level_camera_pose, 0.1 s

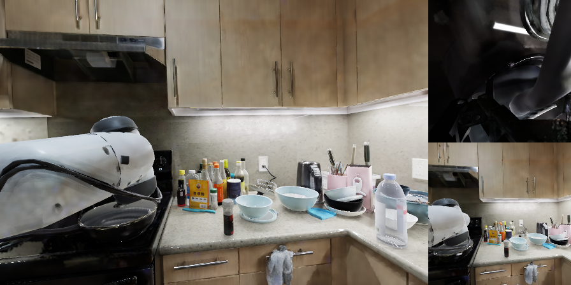R -739 275 773, -61 76 23, -73 -43 -53, 66. Camera 396, 0 1 100, 100 3 0
R315569443439576523427457447066

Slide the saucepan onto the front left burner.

R314569444438575523427455448063
